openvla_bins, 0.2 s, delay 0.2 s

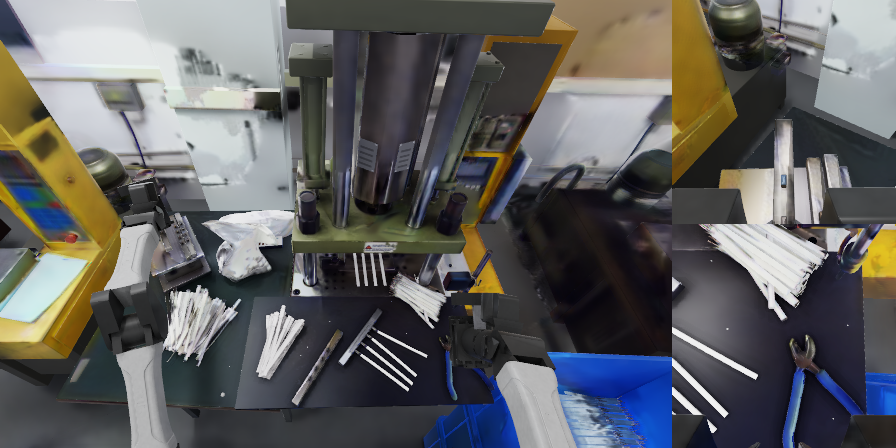R 279 305 719, -4 24 97, 100 2 4, 27. L -547 0 978, -48 -17 86, 84 -37 39, 11. Camera 909, 3 -69 -72

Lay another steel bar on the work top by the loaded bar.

128 128 128 128 128 128 94 134 137 120 129 131 131 0
